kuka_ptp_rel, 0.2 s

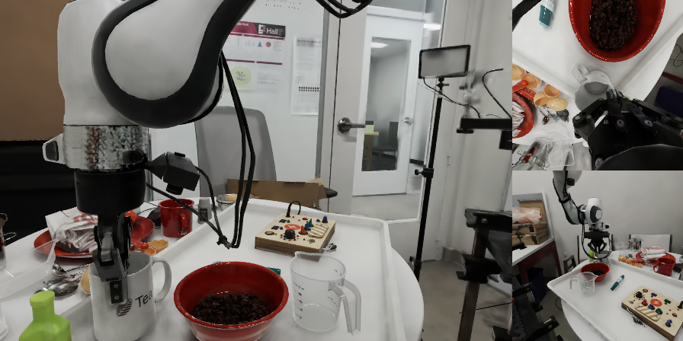R joints 9 55 10 -89 -13 142 -15, 652 220 81, -2 1 -100, -65 76 2, 5. Camera 348 474 310, 40 -90 -18, -91 -41 2

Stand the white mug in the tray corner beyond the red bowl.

PTP_REL {A1 0.01, A2 -0.14, A3 0.04, A4 -0.11, A5 0.02, A6 -0.08, A7 0.03}
GRIP(0.3)
